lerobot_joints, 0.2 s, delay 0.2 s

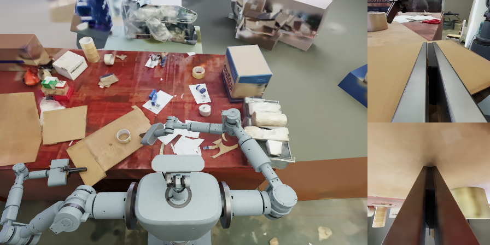R joints -2 108 -13 -57 71 33 -156, 516 249 37, 33 64 -69, -89 46 0, 0. L joints -60 -34 62 -82 -142 99 107, 279 564 52, 18 -97 -17, -98 -19 0, 0. Camera -180 -7 1188, 57 -2 -82, -2 -100 1
{"right_j1.pos": -2.3, "right_j2.pos": 107.7, "right_j3.pos": -13.0, "right_j4.pos": -57.3, "right_j5.pos": 71.2, "right_j6.pos": 32.9, "right_j7.pos": -155.6, "right_grip.pos": 0, "left_j1.pos": -60.2, "left_j2.pos": -34.1, "left_j3.pos": 62.2, "left_j4.pos": -81.9, "left_j5.pos": -141.5, "left_j6.pos": 98.8, "left_j7.pos": 107.2, "left_grip.pos": 0}

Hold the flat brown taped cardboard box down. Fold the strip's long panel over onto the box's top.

{"right_j1.pos": -1.7, "right_j2.pos": 107.7, "right_j3.pos": -12.9, "right_j4.pos": -57.7, "right_j5.pos": 71.1, "right_j6.pos": 33.4, "right_j7.pos": -154.5, "right_grip.pos": 45, "left_j1.pos": -62.6, "left_j2.pos": -33.8, "left_j3.pos": 64.8, "left_j4.pos": -79.1, "left_j5.pos": -141.0, "left_j6.pos": 99.6, "left_j7.pos": 108.7, "left_grip.pos": 45}
